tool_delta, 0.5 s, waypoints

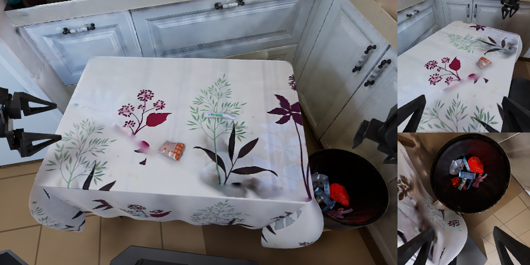R 452 627 311, 1 100 0, 81 -1 -58, 79. L -374 482 339, 83 42 36, 40 0 -92, 99. Base. Camera 677, -3 85 53, 100 4 0

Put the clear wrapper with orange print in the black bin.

R488331461497510436501 L500500500500500500500 B500500499
